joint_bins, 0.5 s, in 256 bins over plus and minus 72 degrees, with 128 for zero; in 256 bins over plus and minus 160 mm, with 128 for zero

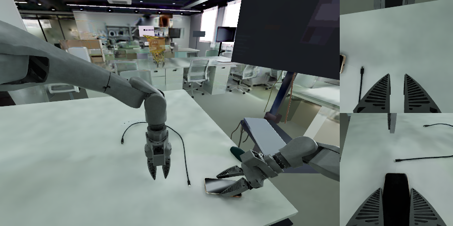R joints -52 -70 -13 -101 25 -8 68, 410 -209 25, 7 70 -71, 99 -11 -1, 72. L joints -62 29 128 -103 -9 -20 -60, 416 65 82, -9 -2 -100, -13 99 -1, 37. Base. Camera 44 25 606, 87 0 -50, 0 -100 0

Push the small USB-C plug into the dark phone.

130 127 124 130 129 131 126 69 136 99 117 144 124 141 125 79 128 128 128
